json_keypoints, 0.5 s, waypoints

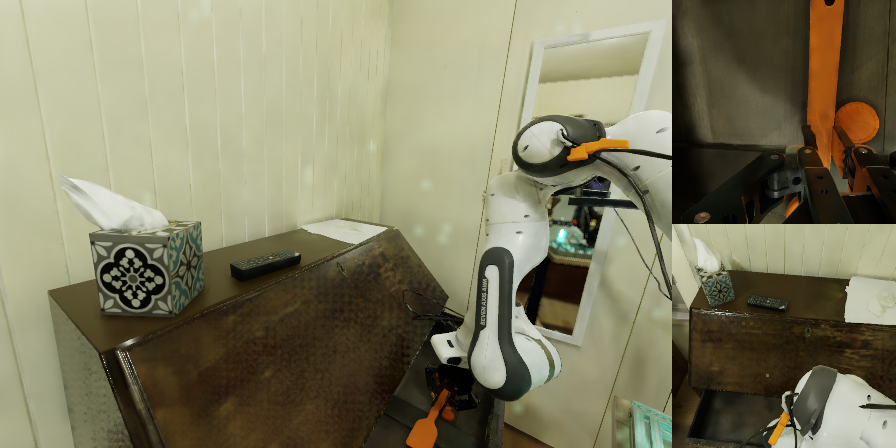R 397 -25 47, 26 3 -97, -96 -13 -26, 19. Camera 190 591 634, 69 -69 -22, -70 -72 6
{"arm": {"points": [365.8, -29.4, 162.7, 415.2, -22.9, 51.8, 378.4, -28.0, 41.8]}}

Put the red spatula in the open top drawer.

{"arm": {"points": [365.4, -28.6, 164.7, 406.1, -23.3, 51.5, 386.8, -25.9, 46.2]}}
